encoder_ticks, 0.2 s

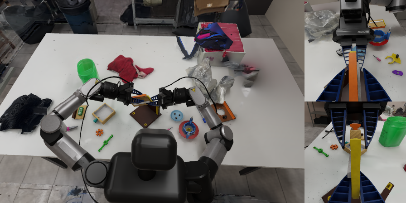R joints -65 -48 29 -79 55 -70 24, 438 22 181, -4 95 -31, 99 8 10, 12. L joints 77 139 96 -90 -17 -54 -14, 430 59 234, 10 -88 -46, -99 -6 -9, 33. Camera -130 -32 1051, 55 3 -83, 5 -100 0
1311,1499,2380,1147,2679,1253,2316,12,2929,3628,3140,1023,1852,1430,1889,33

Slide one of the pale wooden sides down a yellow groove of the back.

1311,1499,2380,1147,2679,1253,2316,0,2929,3625,3139,1016,1851,1438,1887,0
